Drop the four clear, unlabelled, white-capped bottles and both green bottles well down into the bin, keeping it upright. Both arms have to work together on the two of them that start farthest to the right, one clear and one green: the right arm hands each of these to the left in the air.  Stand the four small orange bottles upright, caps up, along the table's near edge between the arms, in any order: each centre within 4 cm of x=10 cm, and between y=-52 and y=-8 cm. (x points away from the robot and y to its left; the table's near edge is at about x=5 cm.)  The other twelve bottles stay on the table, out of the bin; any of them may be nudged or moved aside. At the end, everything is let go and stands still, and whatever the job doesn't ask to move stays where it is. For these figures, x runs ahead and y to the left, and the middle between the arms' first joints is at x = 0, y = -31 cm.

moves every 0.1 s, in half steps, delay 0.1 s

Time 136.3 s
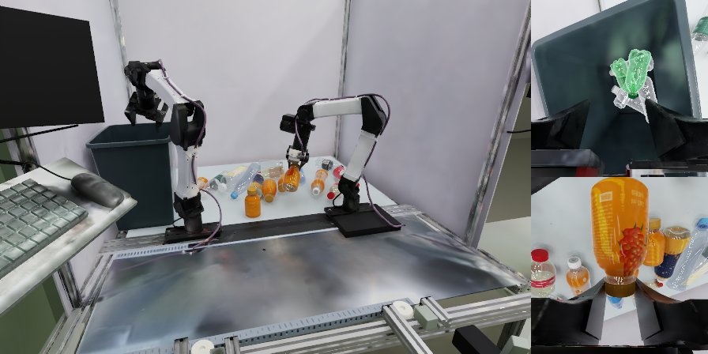C522 R522614550479598497403480512039 L377564541476572565595530502086

R502502492550474499490
R501500492552476499490
R500500494552476501490
R500498494554476503490
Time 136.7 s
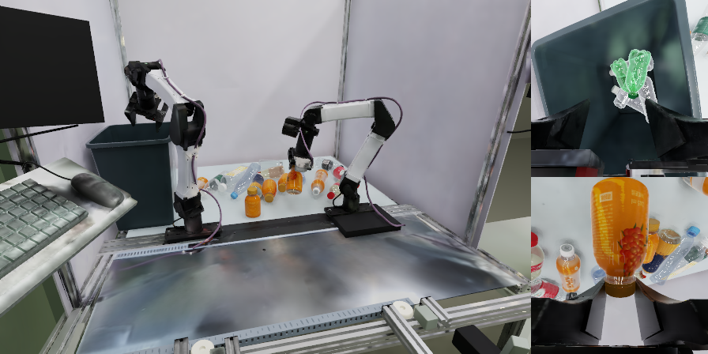C522 R522613546479597515402480491039 L377564541476572565595530502086

R500500496554478505490
R500498498554478507490
R498498498554478507490
R496496500554480509490
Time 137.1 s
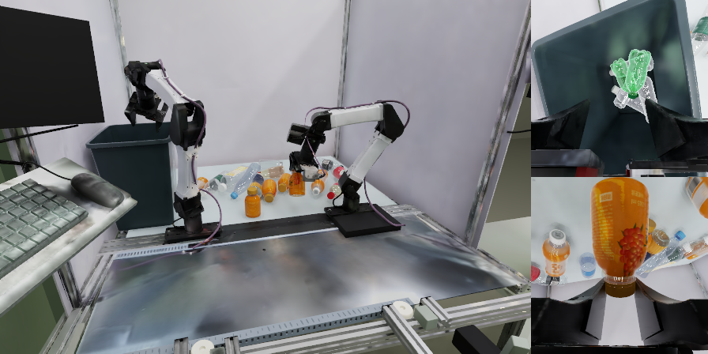C522 R523613542474591532406484469039 L377564541476572565595530502086

R494496498554480509490
R494496498555480511490
R492496498555480513490
R492496498555480517490
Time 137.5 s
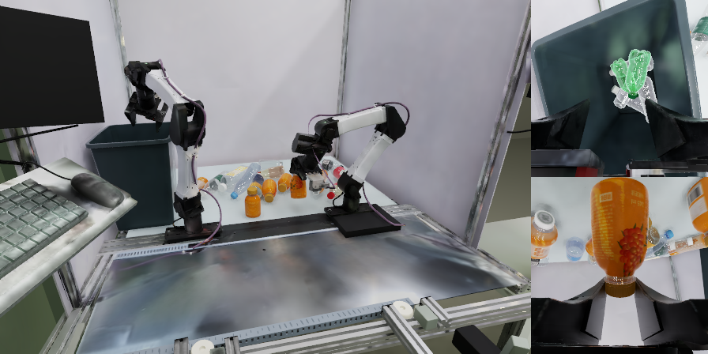C522 R523614539467582546413492451039 L377564541476572565595530502086

R492514499549482519490
R492528499543486519490
R492526503531494516490
R490524505521498515490
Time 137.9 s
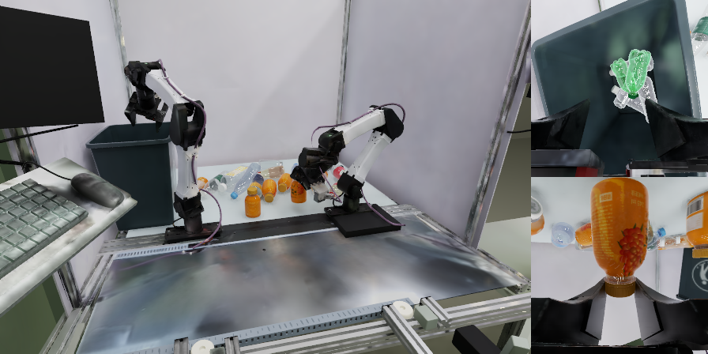C522 R523618537458571556420500440039 L377564541476572565595530502086

R488520507513502517490
R492528507511502513490
R494530506509502509490
R494518504509502509490
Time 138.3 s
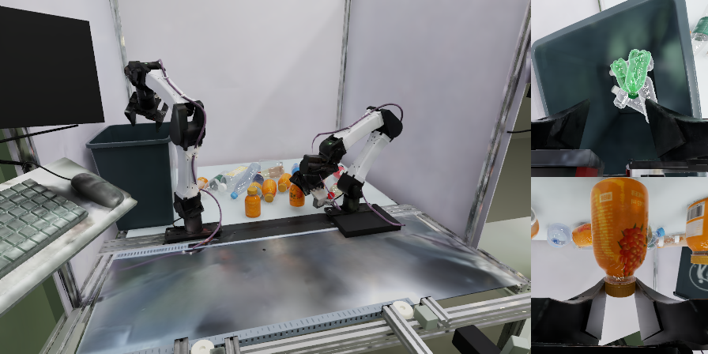C522 R522622538455568558420499439039 L377564541476572565595530502086

R496516504509502509490
R498516506509502509490
R502520506509502509490
R502520506507502508490
